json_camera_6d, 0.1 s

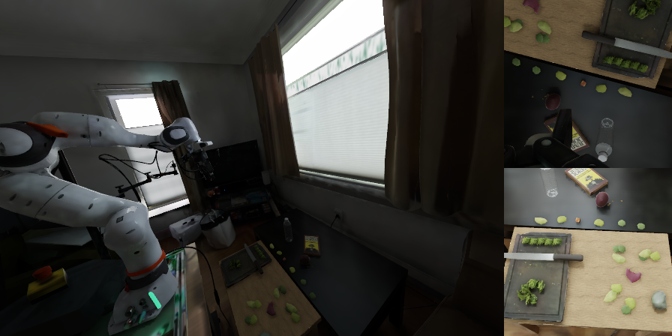R -230 66 786, 37 91 18, -56 6 83, 85. Camera 885, -18 -96 -22
{"arm": {"position": [-0.230, 0.066, 0.786], "rotation": [-0.745, 0.408, -0.528, -0.557, 0.057, 0.829], "gripper": 0.085}}

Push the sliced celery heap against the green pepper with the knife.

{"arm": {"position": [-0.211, 0.130, 0.790], "rotation": [-0.811, 0.309, -0.496, -0.524, -0.010, 0.851], "gripper": 0.085}}
